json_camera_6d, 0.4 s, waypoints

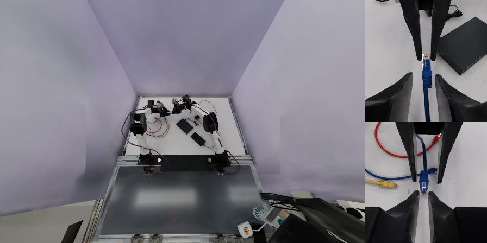R -99 -94 1019, -94 27 23, -12 -85 51, 11. L -136 -89 1027, 99 -2 16, 10 85 -51, 31. Camera 954, -1 -52 -86
{"right": {"position": [-0.099, -0.094, 1.019], "rotation": [-0.331, -0.449, -0.830, -0.118, -0.853, 0.508], "gripper": 0.011}, "left": {"position": [-0.136, -0.089, 1.027], "rotation": [0.129, -0.522, -0.843, 0.100, 0.853, -0.512], "gripper": 0.031}}

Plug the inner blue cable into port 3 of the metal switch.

{"right": {"position": [-0.099, -0.094, 1.019], "rotation": [-0.331, -0.449, -0.830, -0.118, -0.853, 0.508], "gripper": 0.000}, "left": {"position": [-0.136, -0.085, 1.028], "rotation": [0.130, -0.530, -0.838, 0.095, 0.848, -0.521], "gripper": 0.032}}
